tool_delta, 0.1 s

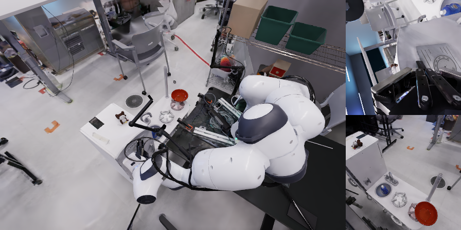R -182 778 385, -26 40 88, -10 89 -44, 0. Camera 1172, 0 81 58, 100 0 0

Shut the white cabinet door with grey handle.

R497494511500497501499
